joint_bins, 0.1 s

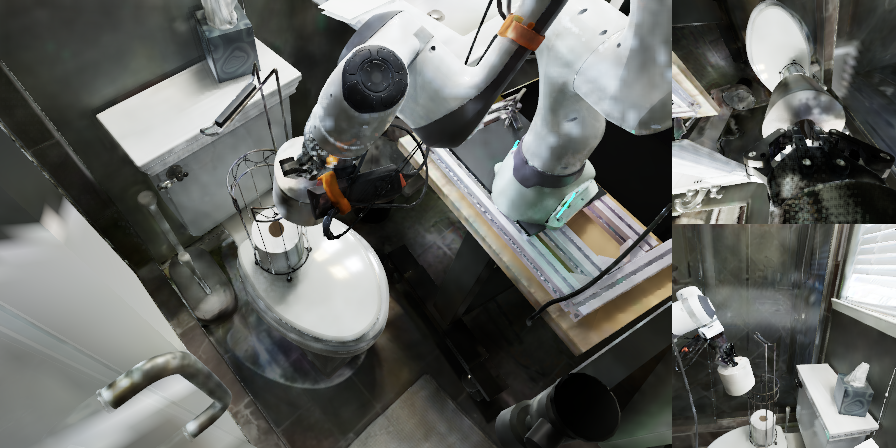R joints -4 -9 -11 -153 -48 143 122, 406 -171 562, 4 -45 -89, 99 -9 9, 17. Camera 601 274 1161, -26 -46 -85, -87 48 0

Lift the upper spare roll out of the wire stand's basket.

131 128 130 127 138 127 131 101
